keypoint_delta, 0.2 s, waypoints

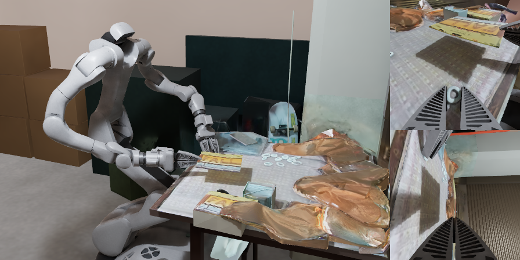R 18 761 1687, 100 4 2, 4 -100 -3, 1. L 92 833 1872, 26 67 -70, -94 0 -34, 31. Camera 851, 0 34 94, 100 0 0

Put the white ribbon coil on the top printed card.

R500500500500496500500505500 L502473500505499501495499497
